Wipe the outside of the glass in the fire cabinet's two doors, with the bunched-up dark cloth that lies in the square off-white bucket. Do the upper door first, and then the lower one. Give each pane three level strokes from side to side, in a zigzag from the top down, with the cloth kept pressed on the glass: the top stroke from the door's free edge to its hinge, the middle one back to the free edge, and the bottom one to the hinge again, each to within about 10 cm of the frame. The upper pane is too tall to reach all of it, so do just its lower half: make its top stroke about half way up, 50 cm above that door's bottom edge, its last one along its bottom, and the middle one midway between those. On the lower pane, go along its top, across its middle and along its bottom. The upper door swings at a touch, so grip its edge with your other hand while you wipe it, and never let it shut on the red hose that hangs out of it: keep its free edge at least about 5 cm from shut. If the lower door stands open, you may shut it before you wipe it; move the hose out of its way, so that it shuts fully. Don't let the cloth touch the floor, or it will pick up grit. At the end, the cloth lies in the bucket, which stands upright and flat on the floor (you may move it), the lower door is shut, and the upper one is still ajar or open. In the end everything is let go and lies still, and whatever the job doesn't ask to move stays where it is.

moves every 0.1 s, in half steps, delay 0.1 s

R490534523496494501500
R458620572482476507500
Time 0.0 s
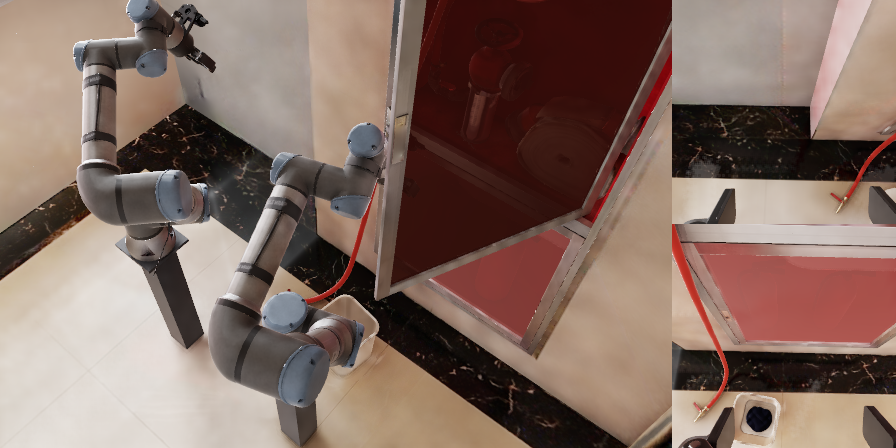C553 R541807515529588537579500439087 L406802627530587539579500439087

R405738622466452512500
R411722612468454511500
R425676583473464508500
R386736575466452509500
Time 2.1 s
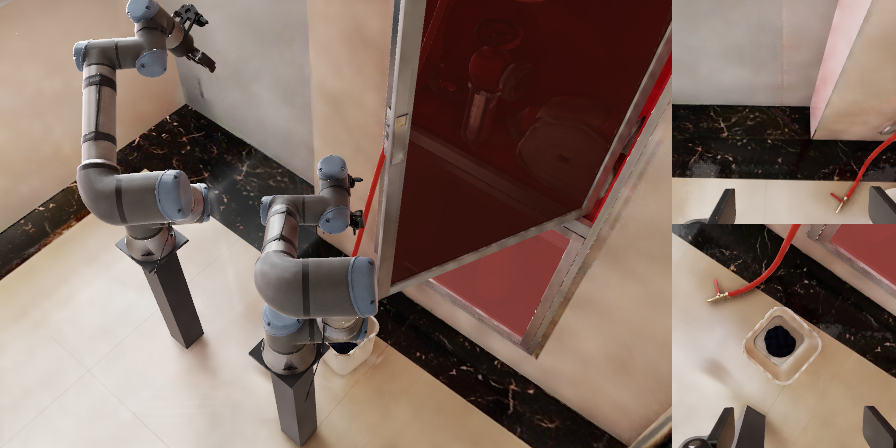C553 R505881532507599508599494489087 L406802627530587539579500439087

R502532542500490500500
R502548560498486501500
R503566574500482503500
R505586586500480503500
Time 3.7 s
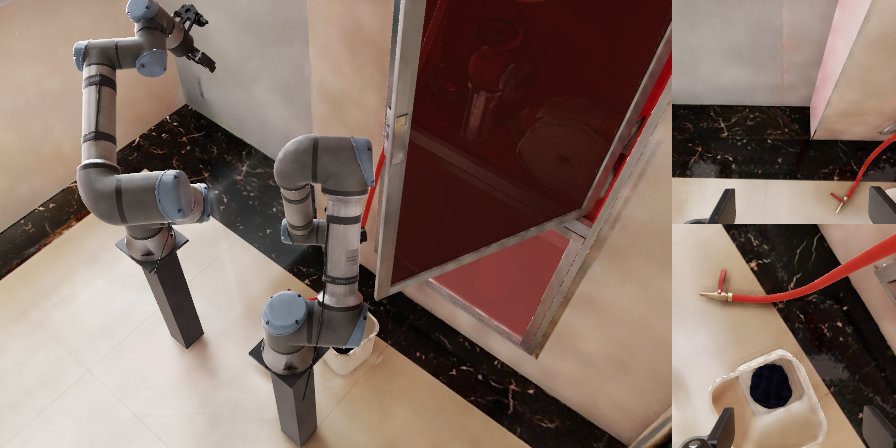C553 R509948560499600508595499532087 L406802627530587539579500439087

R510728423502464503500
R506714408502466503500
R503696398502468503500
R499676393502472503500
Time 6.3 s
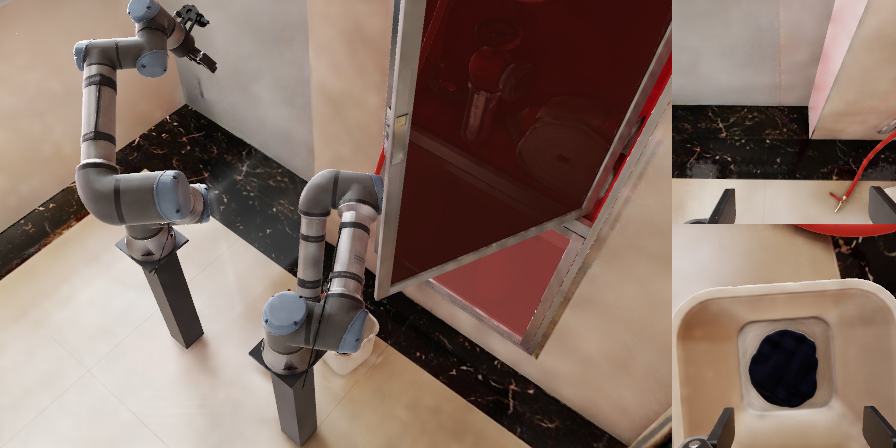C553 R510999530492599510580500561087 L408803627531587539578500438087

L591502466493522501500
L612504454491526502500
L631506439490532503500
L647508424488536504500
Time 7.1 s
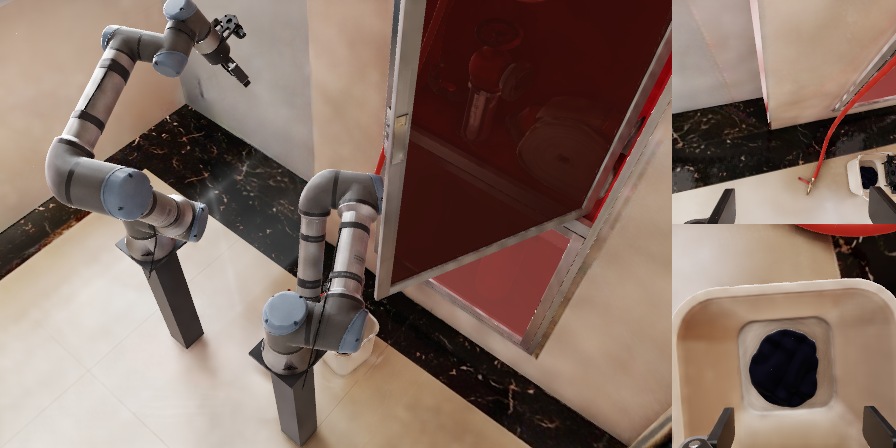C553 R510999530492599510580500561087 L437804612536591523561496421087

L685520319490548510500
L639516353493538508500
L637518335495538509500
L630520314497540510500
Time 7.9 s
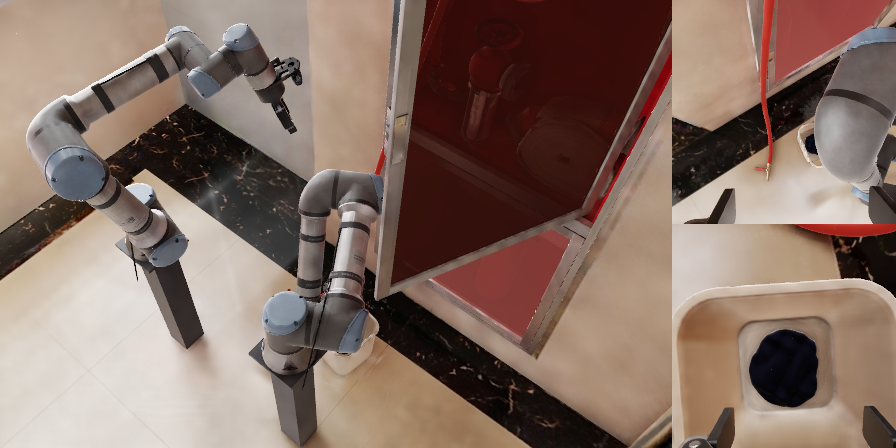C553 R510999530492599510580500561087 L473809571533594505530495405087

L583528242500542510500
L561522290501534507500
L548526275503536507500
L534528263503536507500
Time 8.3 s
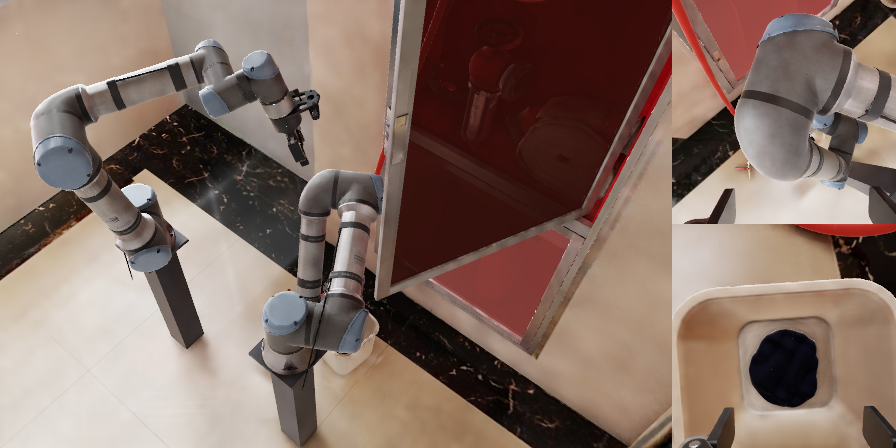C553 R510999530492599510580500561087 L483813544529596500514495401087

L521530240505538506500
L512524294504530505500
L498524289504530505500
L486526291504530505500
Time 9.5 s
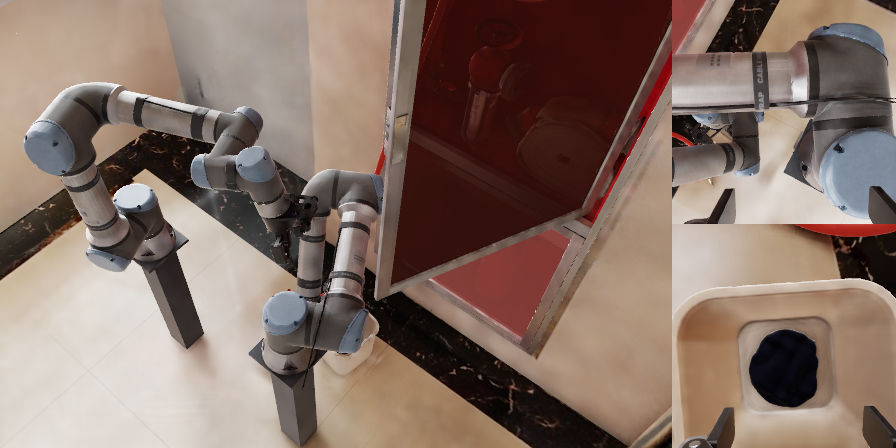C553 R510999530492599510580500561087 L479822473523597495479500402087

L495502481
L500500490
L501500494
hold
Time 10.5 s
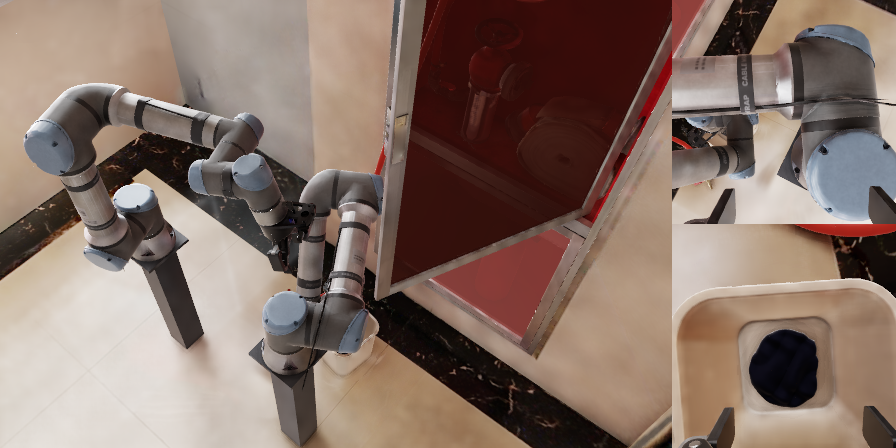C553 R510999530492599510580500561087 L479821469525597496479502402087

L640394470524462447500
L663362454523452433500
L669334436520446420500
L660312421514440412500
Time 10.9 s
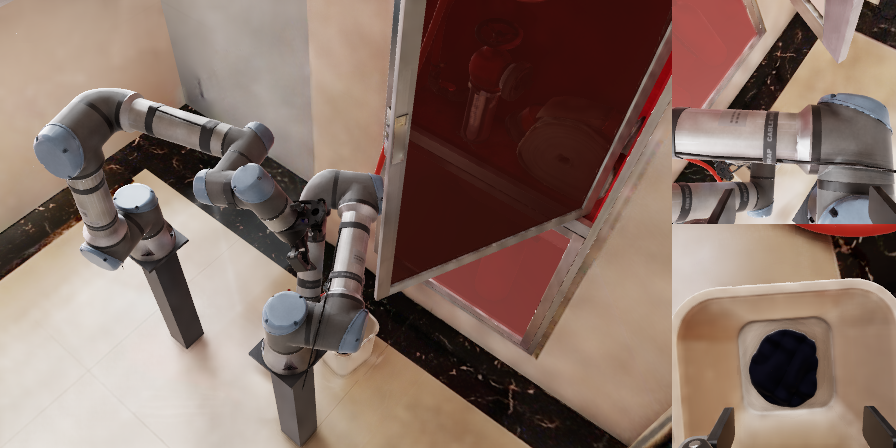C553 R510999530492599510580500561087 L495810466543590510494514401087

L640302409505440407500
L610304404498442407500
L579320406491448412500
L550346419489456425500
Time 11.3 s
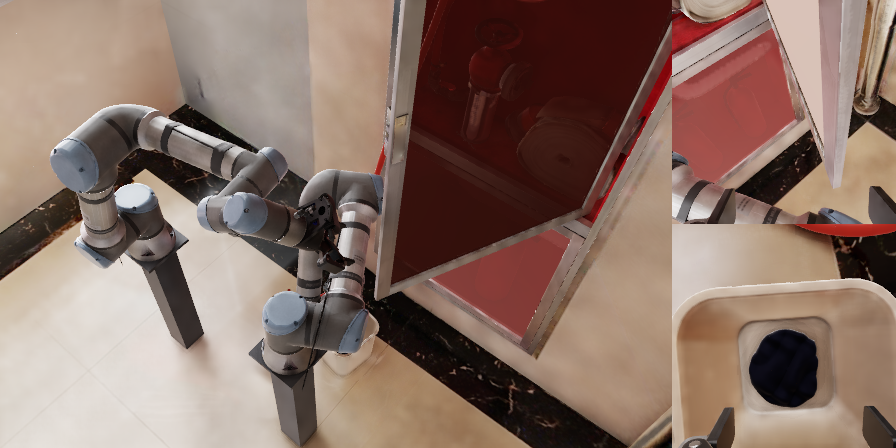C553 R510999530492599510580500561087 L513787456568568528524515404087

L527386438489468442500
L513426459491480463500
L506458475495488478500
L503478488497494490500
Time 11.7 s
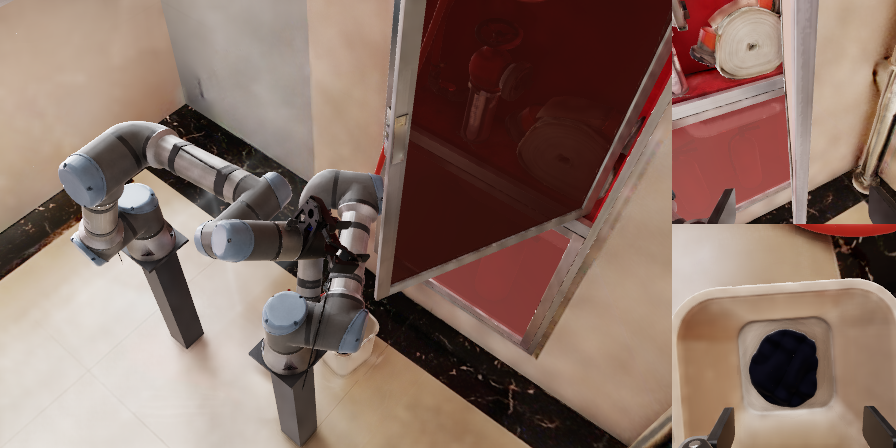C553 R510999530492599510580500561087 L518772448579549536541502409087

L501490494
L502496499
hold
hold
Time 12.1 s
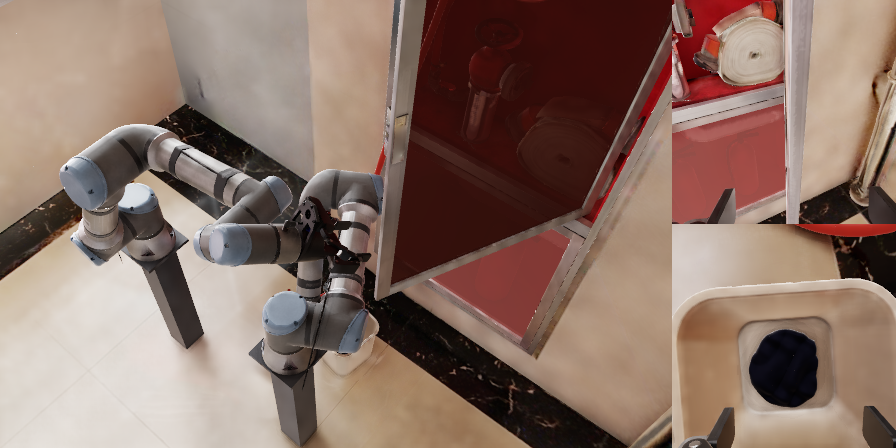C553 R510999530492599510580500561087 L518770446580547537542500409087

hold
hold
R499512498 L507506505501500502483
R499524498 L515510509501500502483
R498536497 L523516513501500502483
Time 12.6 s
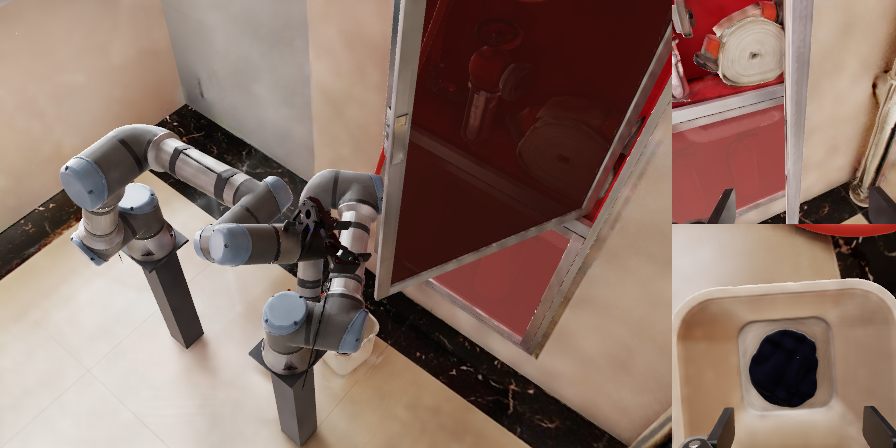C553 R510999530492599510580500561087 L518770446580547537543500410087

R498544494 L528518513
R497546493 L532520515
R497548493500502500500 L532522515
R497550493 L534522517
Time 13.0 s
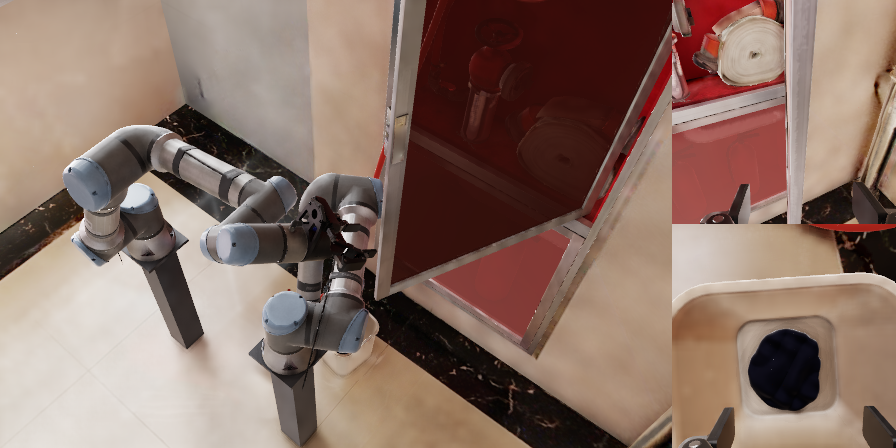C553 R509999530492599510580500561087 L521772448580547538543500410070

R497550493 L534522517
R497550493 L535522515500500500482
R497550493500502500500 L535522515500500500482
R497550493 L534522514500500500482
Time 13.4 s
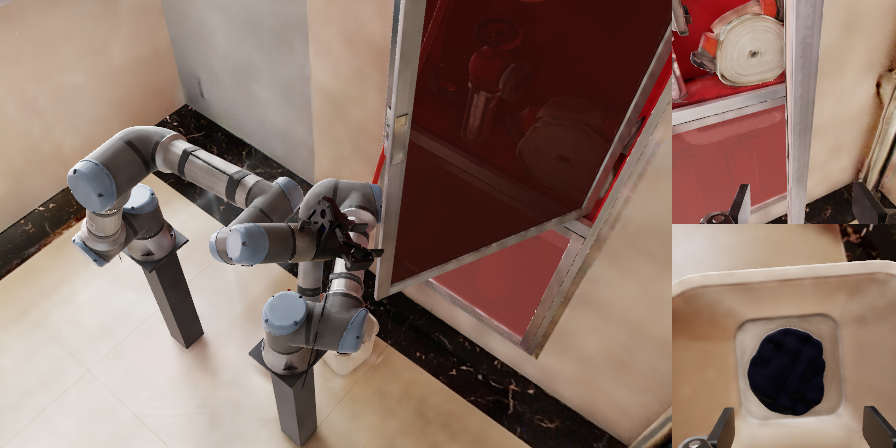C553 R509999529492599510580500560087 L525774450580547538543500410070

R497550493 L532522515
R497550493499504498500 L532522515
R497550493 L534522517
R495550491 L534522517
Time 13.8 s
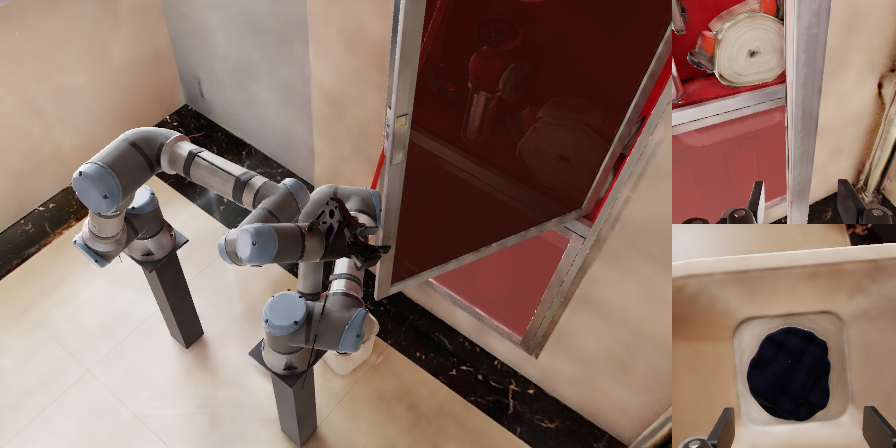C553 R509999528493599510581500559087 L529776452580547538543500410052

R495550491 L534522517
R497550493 L527518512500500500474
R498552494 L519514508500500500474
R498552497 L511510504500500500474
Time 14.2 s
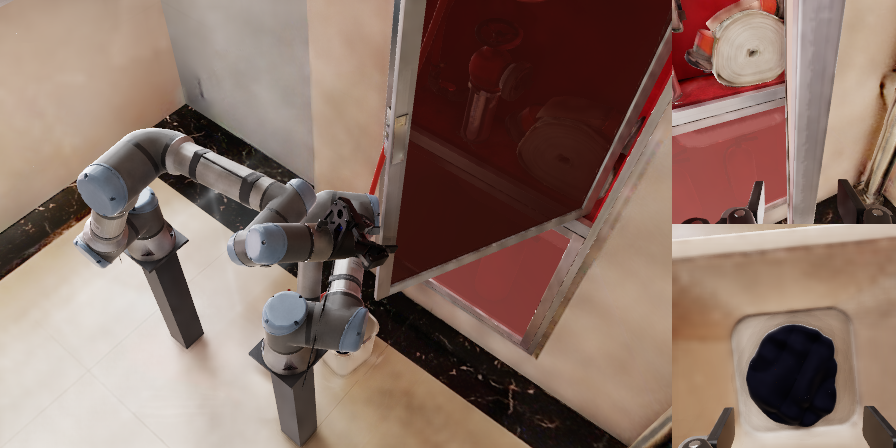C553 R508999527493599510581500558087 L533778454580547538543500410052

R499552498 L504506502
R499552498 L503504500500502500489
R500552497
R500544497
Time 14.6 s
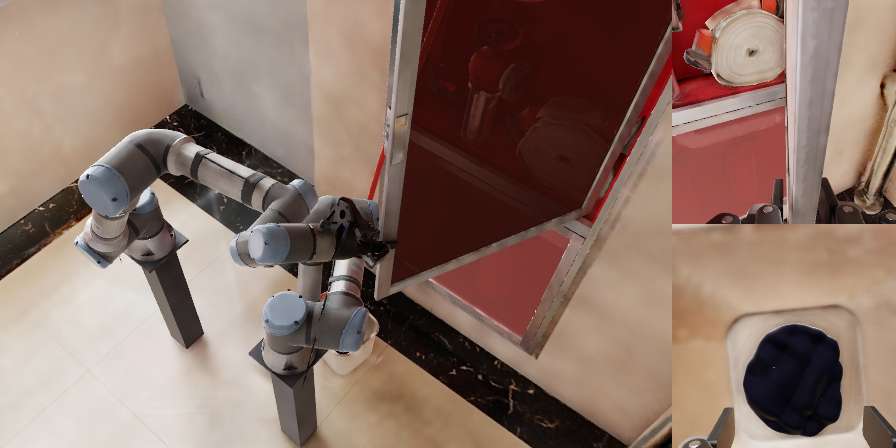C553 R508999527493599510581500558087 L534779454580547538543500410026

R500544497 L500500500500500500493
R500544497 L498498501500500500493
R500546497 L498496501500500500493
R500548497
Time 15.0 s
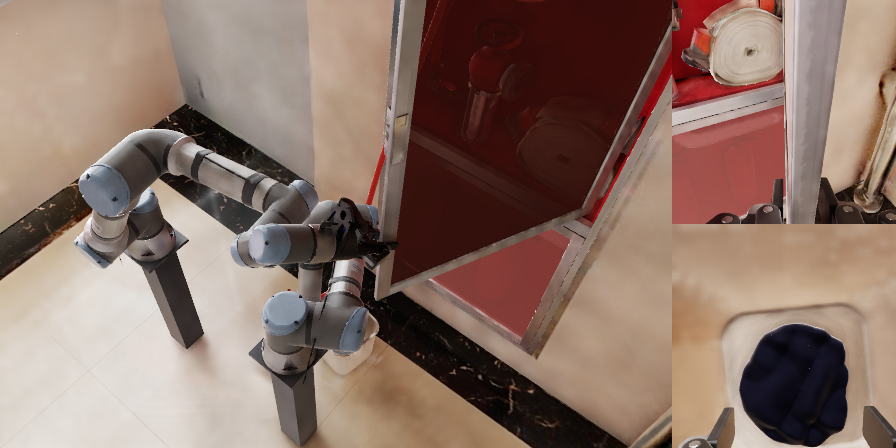C553 R508999527493599510581500558087 L534780454580547537542500409023

R500550497
R500550497
R500542497
R500542497 L500500500500500500495
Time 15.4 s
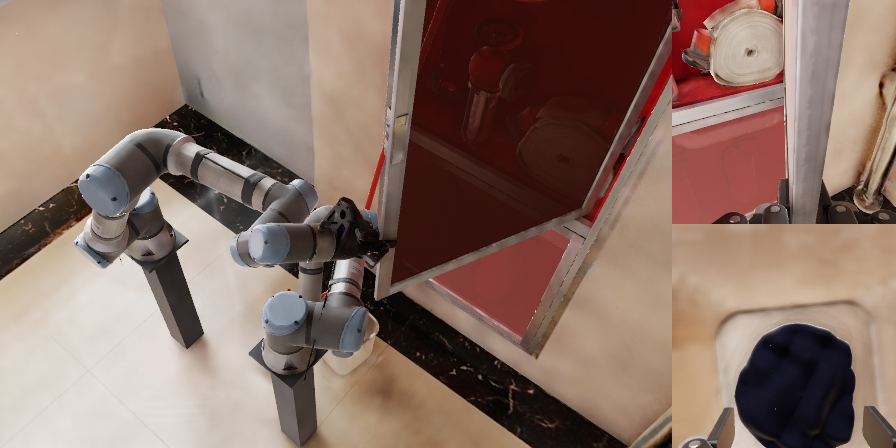C553 R508999528493599510581500558087 L534779454580547537542500409019

R500540497 L500500500500500500495
R500538497 L500500500500500500495
R499536496
R499534496
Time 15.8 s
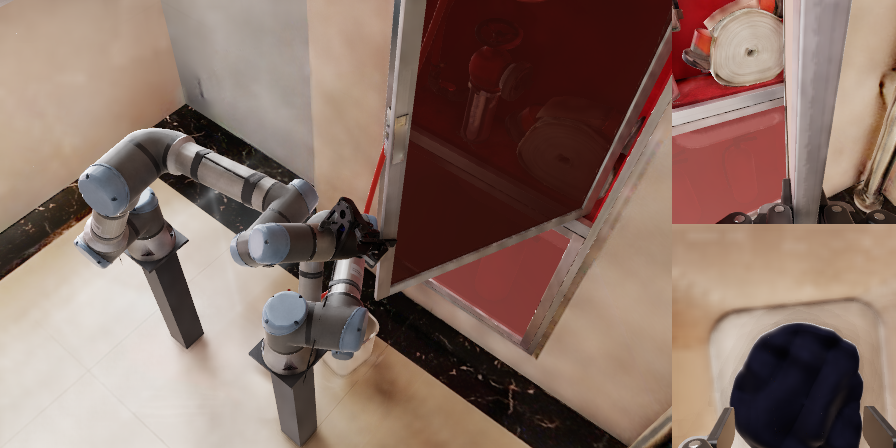C553 R508999528493599510581500558087 L534779454580547537542500409015

R499532496
R500530497
R500526497
R500524497
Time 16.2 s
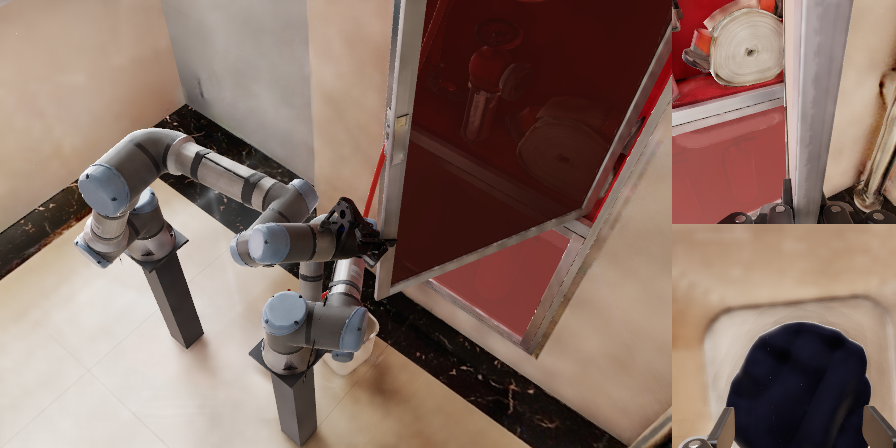C553 R508999527493599510581500558087 L534779454580547537542500409015

R500522497
R500520497
R500518497
R500516497
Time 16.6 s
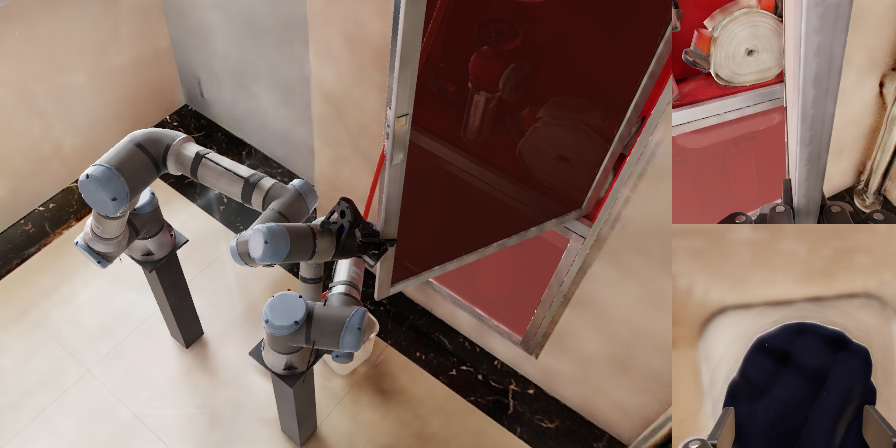C553 R508999528493599510581500558087 L534779454580547537542500409015

R500514497 L500500500500500500493
R500514497 L500500500500500500493
R499512496 L500500500500500500493
R499512496
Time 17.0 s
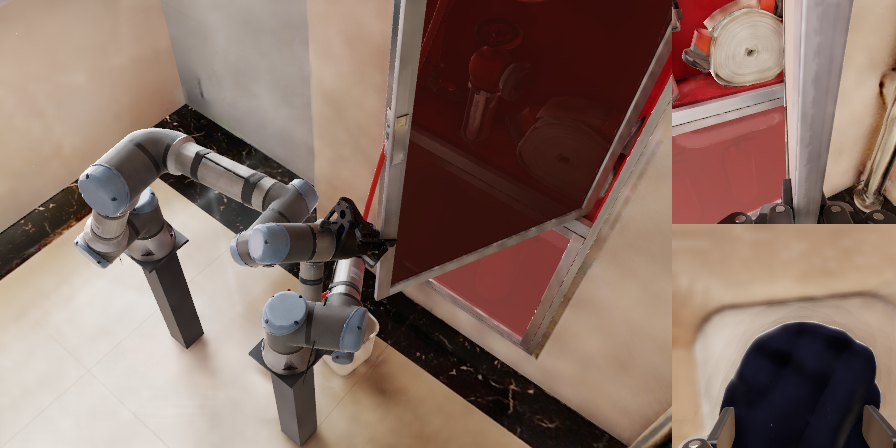C553 R508999528493599510581500558087 L534779454580547537542500409015

R499512496
R499512496
R500510497
R500510497 L500500500500500500486
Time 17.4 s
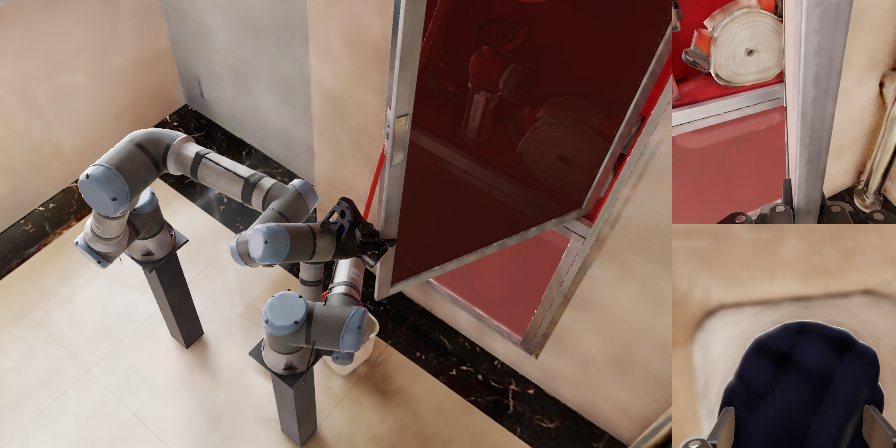C553 R508999527493599510581500558087 L534779454580547537542500409014

R500510497
R499510496
R499510496
R499510496
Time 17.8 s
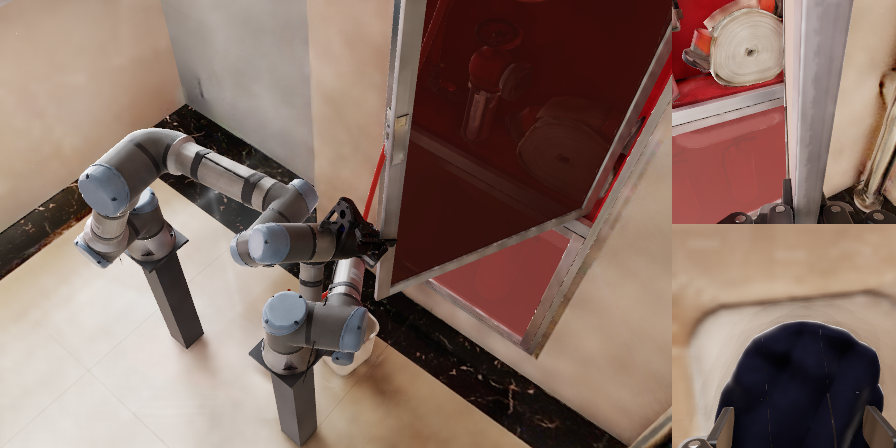C553 R508999528493599510581500558087 L534779454580547537542500409014

R499510496
R499508496
R499506496
R498506494
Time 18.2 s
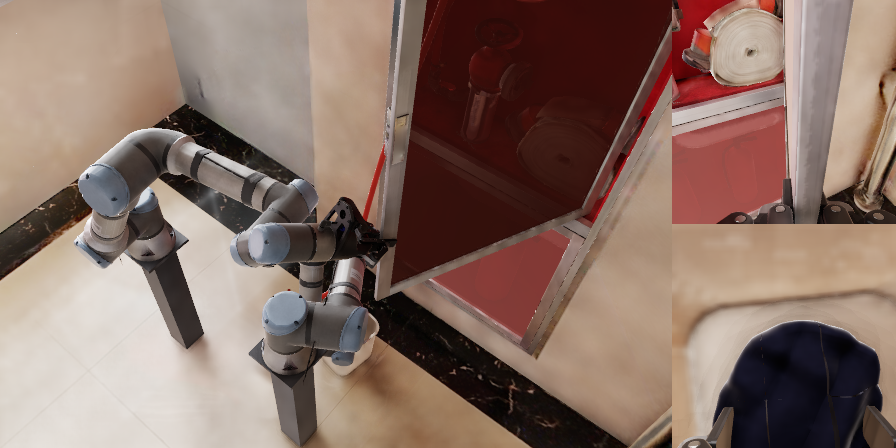C553 R508999528493599510581500558087 L534779454580547537542500409014

R498504494
R498504494
R499504496
R499502496
R499502496
R499502496
R499502496
R499502496
R499502496
R499502496
R499502496500500500486 L497500505500500500514
R499500496500500500486 L496500511500502500505
R499498496500500500473 L491500520500504500505
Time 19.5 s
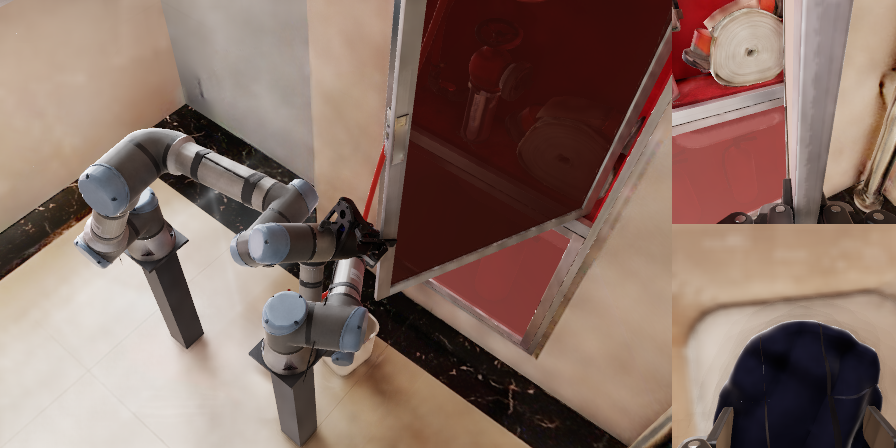C553 R508999528493599510581500558087 L534779454580547537542500409014

R499494496500500500473 L485500530500506500505
R499490493498500501464 L483500537500508500500
R499486493498500501464 L481502541500508500500
R499482496498500501460 L481502543500510500500
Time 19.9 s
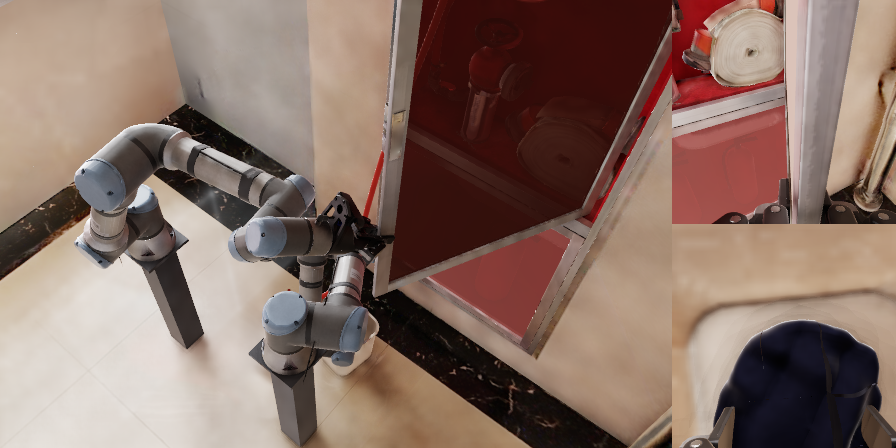C553 R508999527493599510581500558085 L532779457581547536540500408019

R500480497500500500460 L482502545500510500500
R500480500500500500460 L482502545500510500500
R501478502500500500466 L482502545500510500500
R500478500500500500465 L482500545500510500500
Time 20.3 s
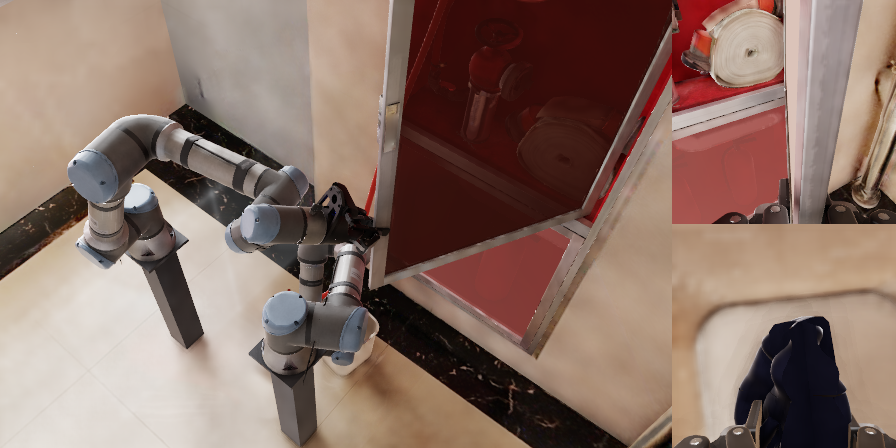C553 R508999527493599510581500558048 L530779462582547532536500407019

R500476500500500500473 L482500545500510500500
R500472500500500500461 L483500547500510500500
R500468500500500500463 L483500547500510500500
R500462500500500500463 L483502547500510500500
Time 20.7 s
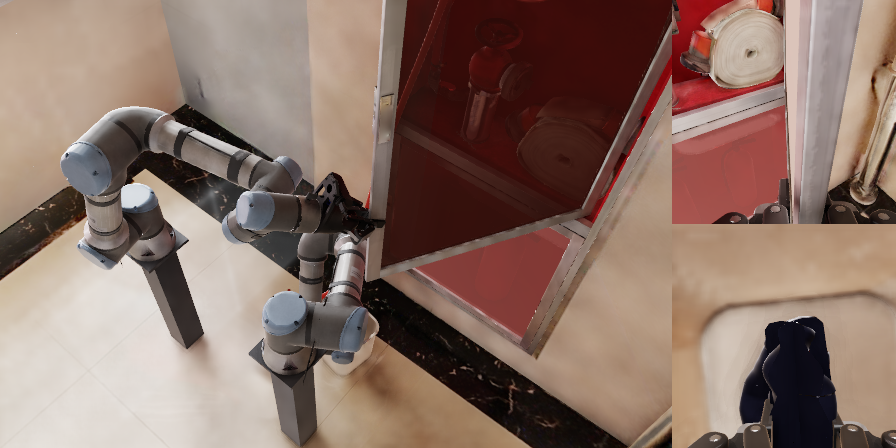C553 R508999527493599510581500558036 L528779468583547529532500405019

R501458502500500500463 L485502545500510500500
R501454502 L485502545500510500500
R501462502 L489502534500508500500
R500470500 L490502536500508500500
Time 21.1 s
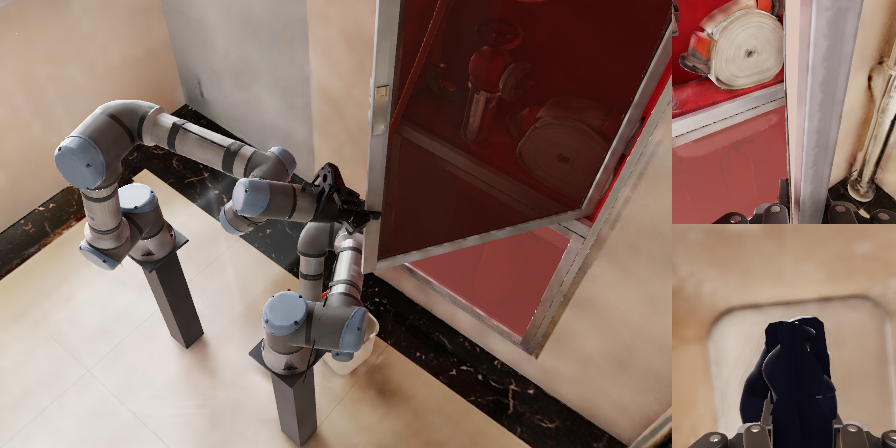C553 R508999527493599510581500558036 L526779473584547525529500404019

R500476500 L490502536500508500500
R500478500 L490502542500508500500
R500480500 L489500544500508500500
R500480500 L488500546500510500500
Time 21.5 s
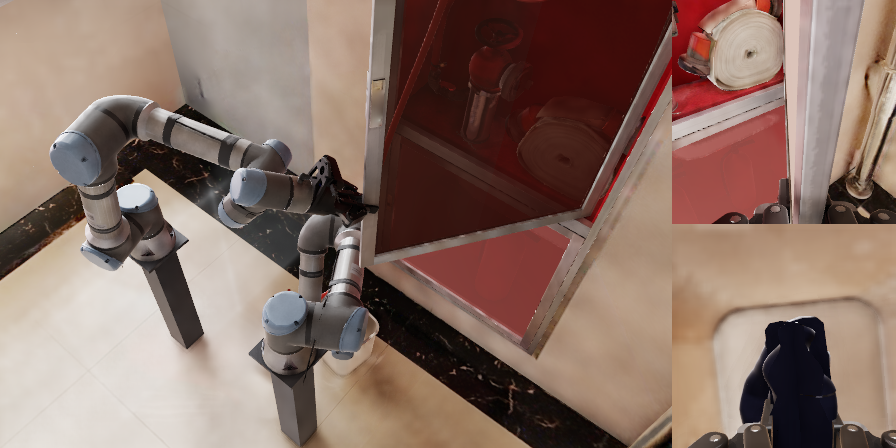C553 R508999527493599509581500558036 L525779478585548522525500403019

R500480500 L488500546500510500500
R501482502 L486502547499510498500
R501482502 L488502546499510498500
R501482502 L489502547500510500500
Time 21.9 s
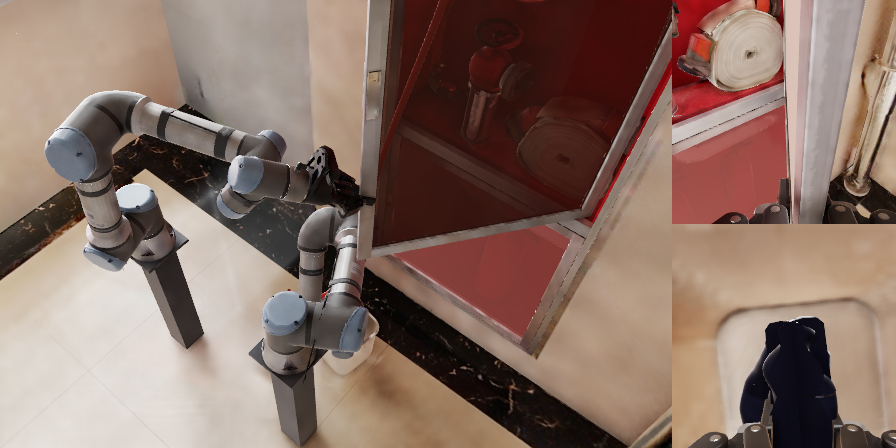C553 R508999527493599509581500558036 L524779483586547519521500402019

R500482500 L491502546500510500500
R500482500 L492502547500510500500
R500482500 L492502547500510500500
R500480500 L492502547500510500500
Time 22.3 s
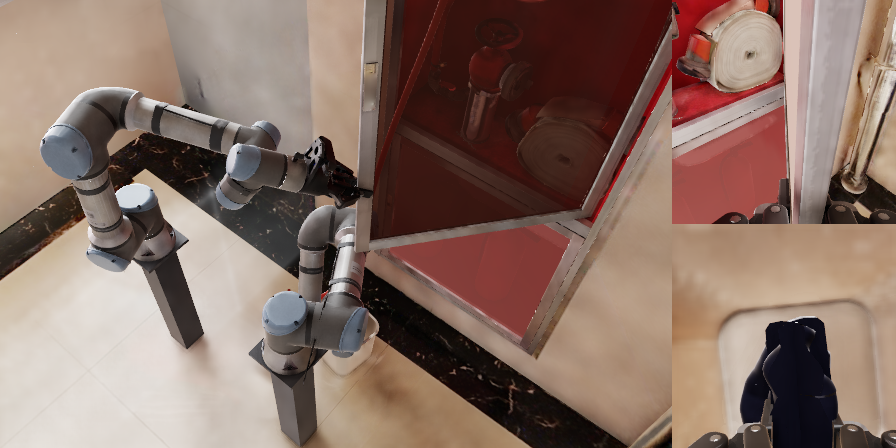C553 R508999527493599509581500558036 L522779489587547515517500402019

R500480500 L492502547500510500500
R500480500 L492500547500510500500
R500482500 L492500547500508500500
R501482502 L493500546502508499500
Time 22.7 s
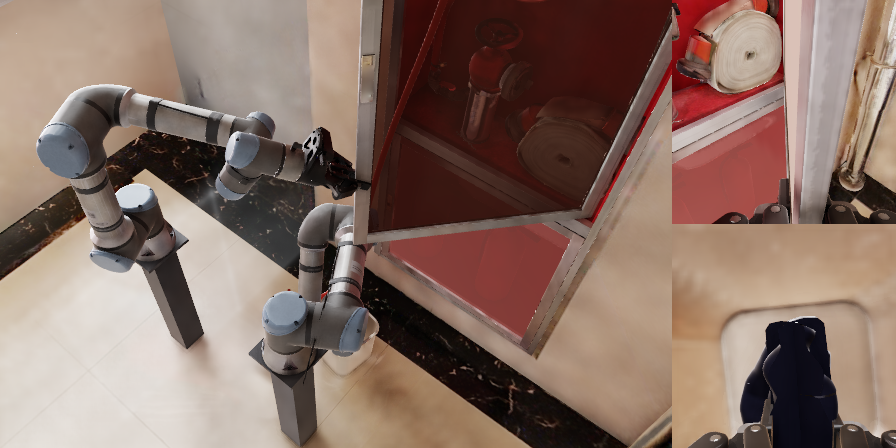C553 R508999527493599509581500558036 L522779495587547512513500401019

R501482502 L493502546502508499500
R501482502 L495502548500510500500
R500480500 L495502548500510500500
R500480500 L496502549500510500500
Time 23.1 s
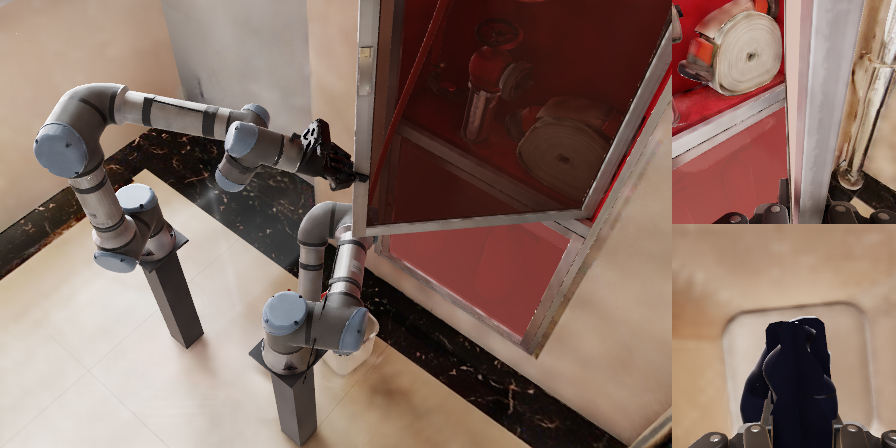C553 R508999527493599509581500558036 L521779500588547509510500400019

R500480500 L496502549500510500500
R500482500 L496502549500510500500
R500482500 L496502547500510500500
R500482500 L496502547500510500500
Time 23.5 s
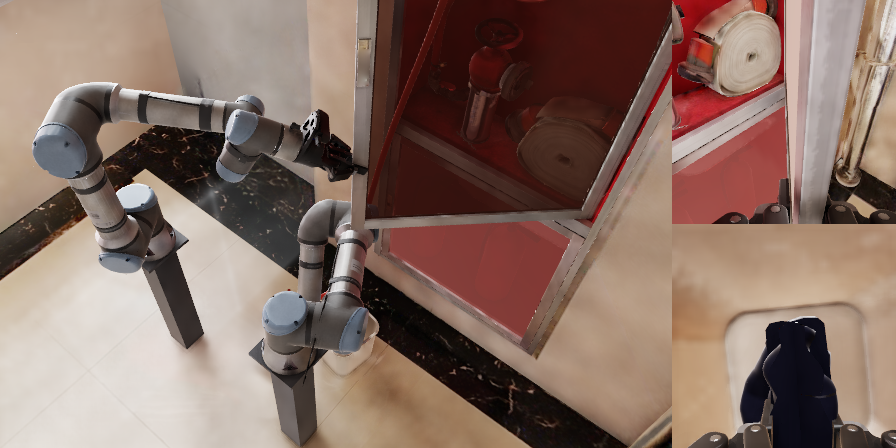C553 R508999527493599509581500558036 L520779506588547505506500400019

R500482500 L497502548500510500500
R501482502 L499502547500510500500
R500482503 L500502548500510500500
R500480503 L500502548500510500500
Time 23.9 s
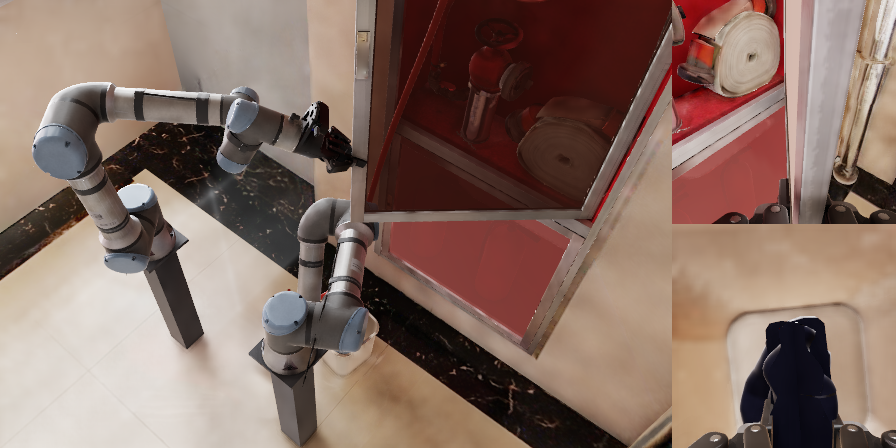C553 R508999527493599509581500558036 L520779512588547501501500400019

R500480500 L500502548500510500500
R500480500 L499502550500510500500
R500482500 L499504547500510500500
R500482500 L499504547500510500500
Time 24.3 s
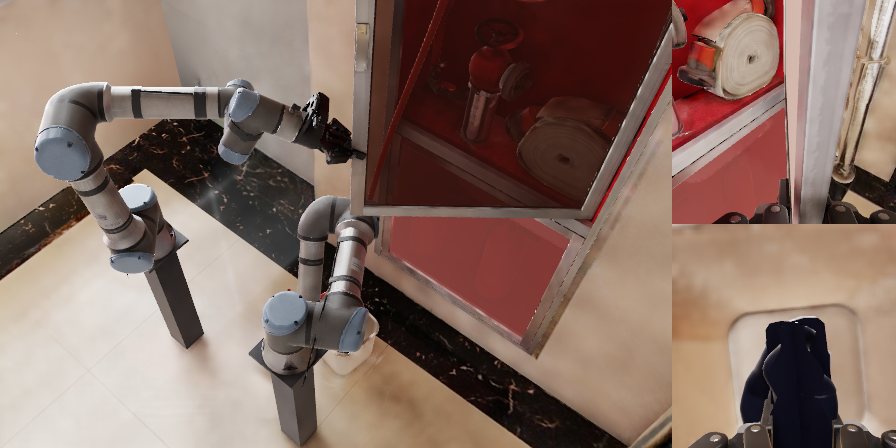C553 R508999527493599509581500558036 L520779518588547497497500400019

R500482500 L502504547500510500500
R500482500 L502504547500510500500
R500480500 L503504549500510500500
R500480500 L503504549500510500500
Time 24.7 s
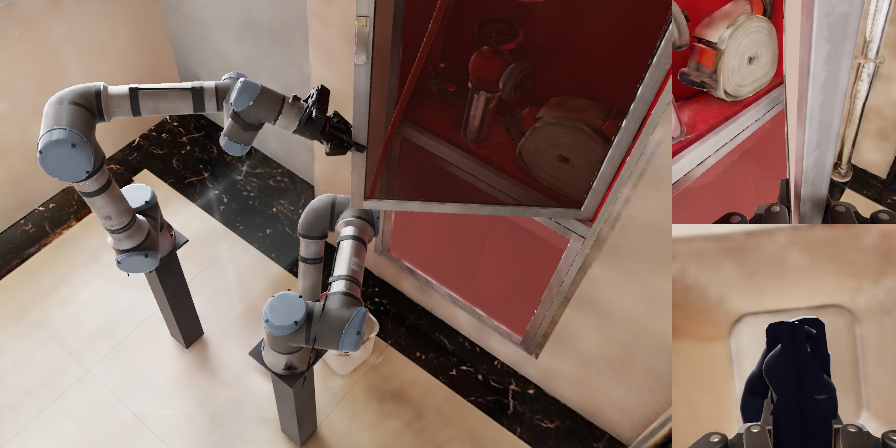C553 R508999527493599509581500558036 L520779524588547494493500400019

R500480500 L503504549500510500500
R500480500 L503504549501510502500
R501482502 L503504546501508502500
R501482502 L505504547500508503500
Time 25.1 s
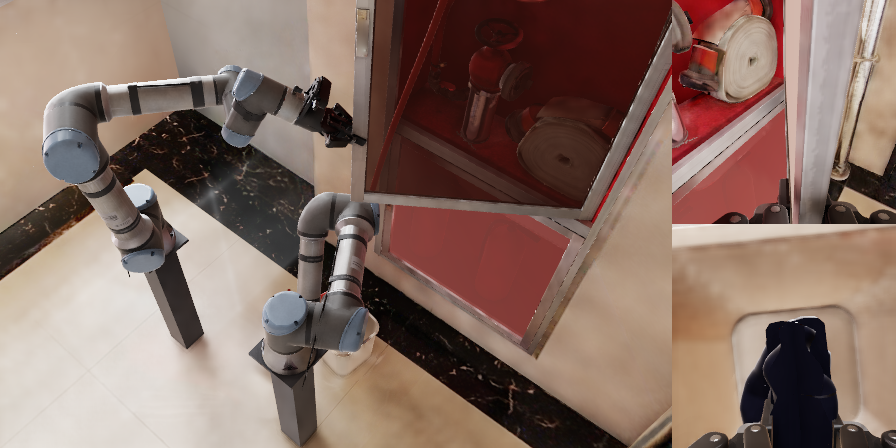C553 R508999527493599509581500558036 L521779530588547490489500401019

R500482503 L505502547498510501500
R500482500 L507500548500510500500
R500482500 L507500548500510500500
R500482500 L509502549500510500500
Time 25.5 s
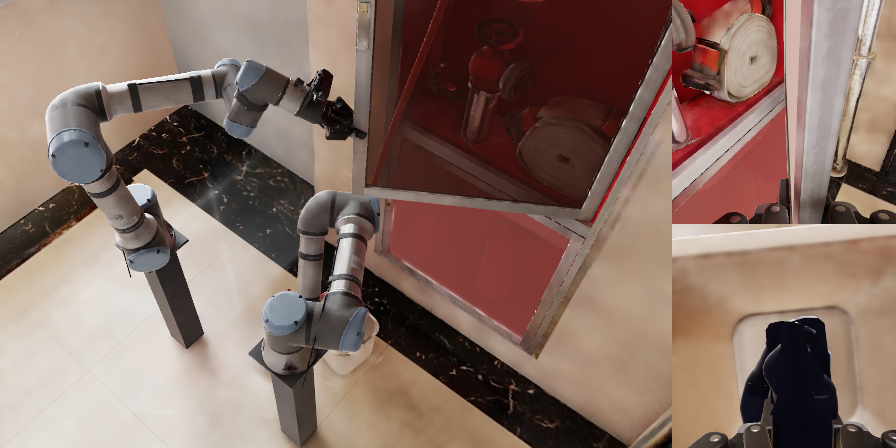C553 R508999527493599509581500558036 L521779535587547487485500401019

R500480500 L509502549500510500500
R500480500 L509502549500510500500
R500482500 L509502547500510500500
R500482500 L509502547500510500500
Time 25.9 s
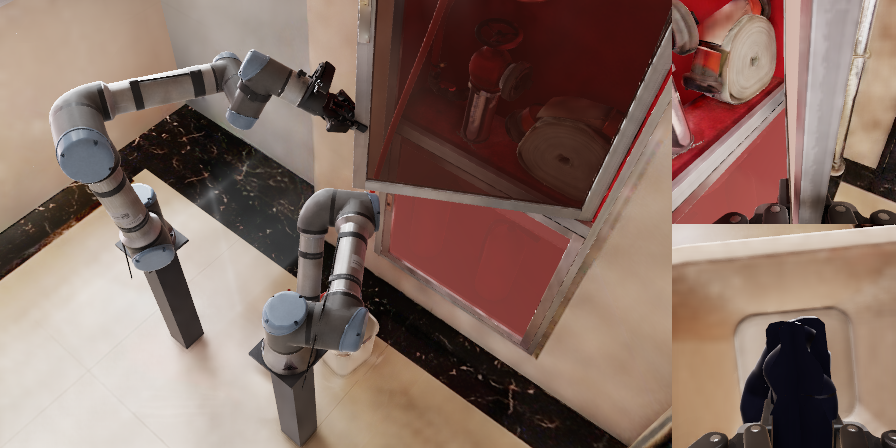C553 R508999527493599509581500558036 L522779541587547483481500402019

R500482500 L512502547500510500500
R500482500 L512502547498510501500
R500480500 L513502548498510501500
R500480500 L513502548498510501500
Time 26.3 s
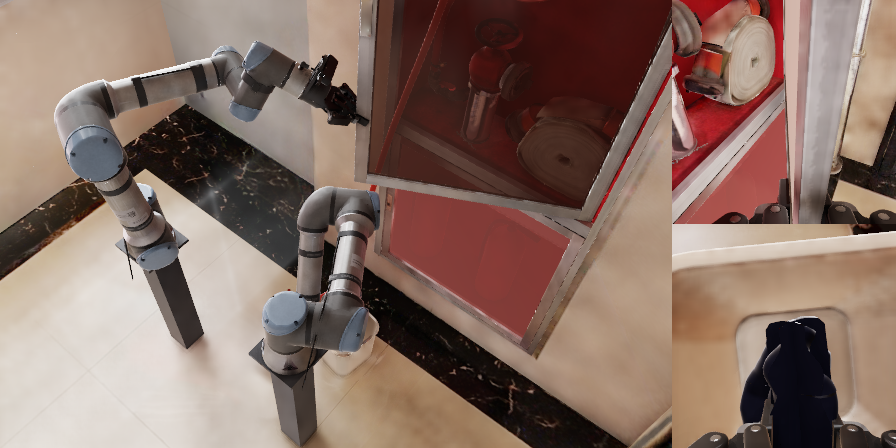C553 R508999527493599509581500558036 L523779547586547480477500403019

R501480502 L513502548500510500500
R501480502 L513502548500510500500
R501482502 L512502547500508500500
R500482500 L513502546500508500500
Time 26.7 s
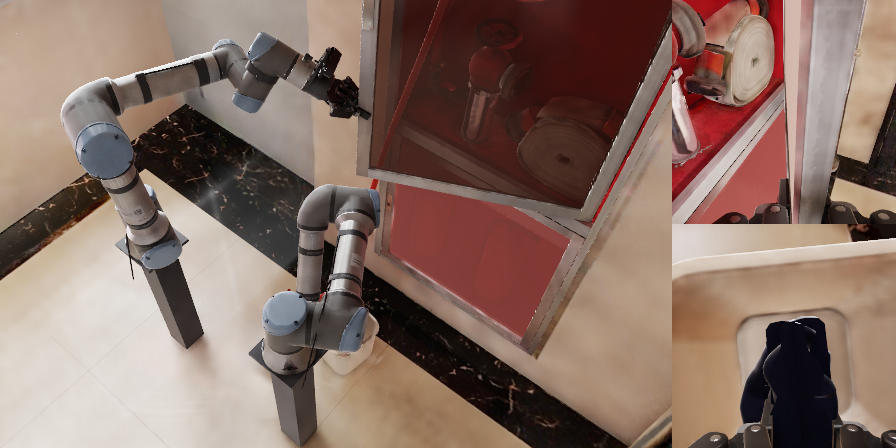C553 R508999527493599510581500558036 L524779552585547476473500404019

R500482500 L515502547500510500500
R500482500 L515504547500510500500
R500482500 L517504547500510500500
R500482500 L517504547500510500500
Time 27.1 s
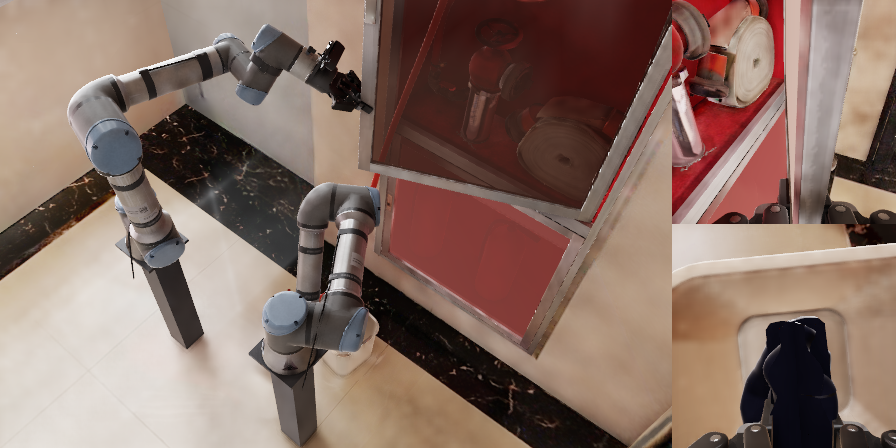C553 R508999527493599509581500558036 L526779558584547473469500405019

R500480500 L517502547498510501500
R500480500 L517502547498510501500
R500482500 L516502546498510501500
R500480500 L516502546500510500500
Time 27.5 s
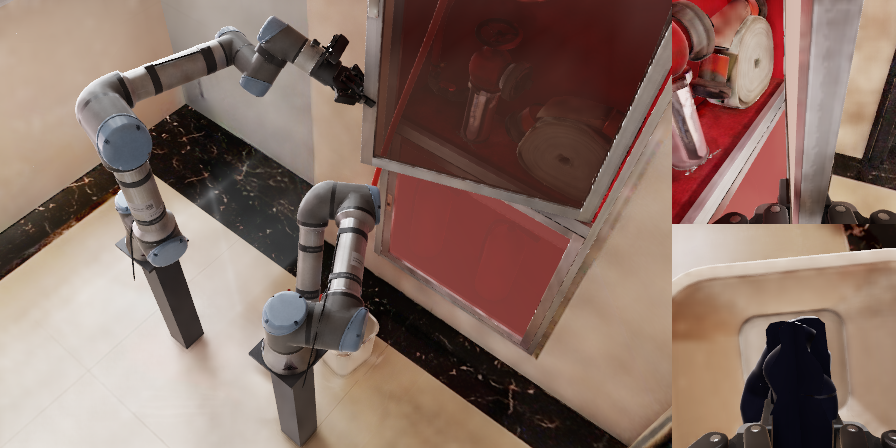C553 R508999527493599509581500558036 L528779563583547469465500406019

R500480500 L518502545500510500500
R500478500 L519502546500510500500
R500478500 L519502546500510500500
R500478500 L519502546500510500500
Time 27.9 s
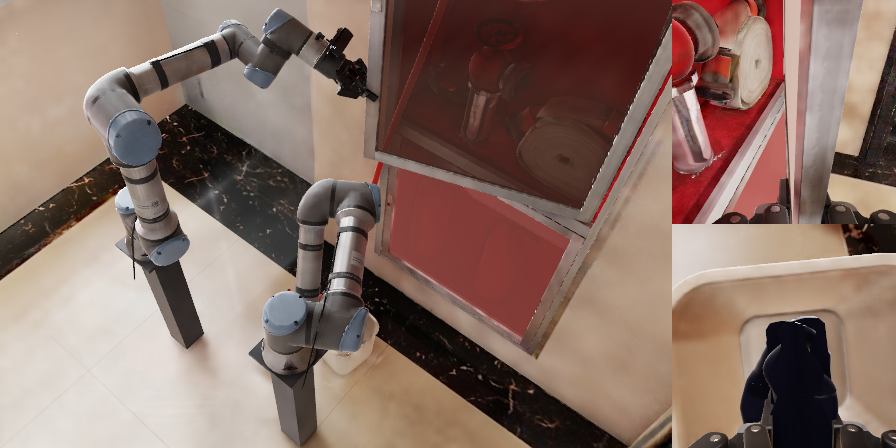C553 R508999527493599509581500558036 L530779569582547466461500408019

R500478500 L521502545500510500500
R500478500 L521502545500510500500
R500478500 L521502545498508501500
R500470500 L515504534498506501492
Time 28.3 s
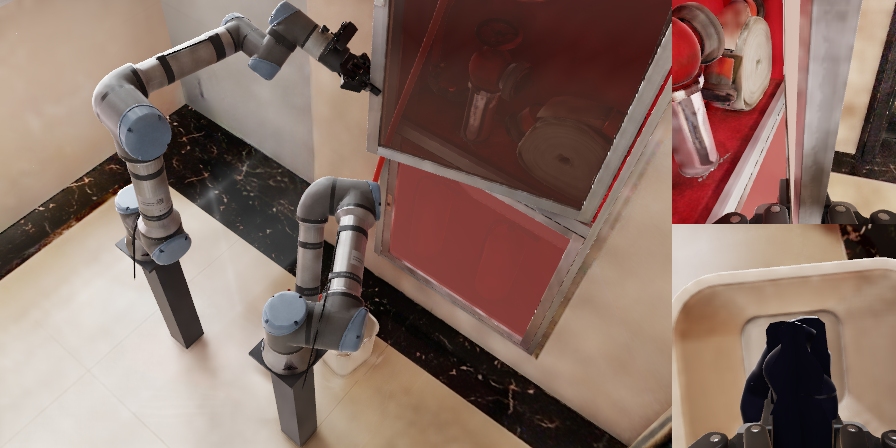C553 R508999527493599509581500558036 L532779574580547463458500409019

R500464500 L512504524498504501492
R500458500 L506504513500502500492
R500456500 L503502507
R500458500 L502502503
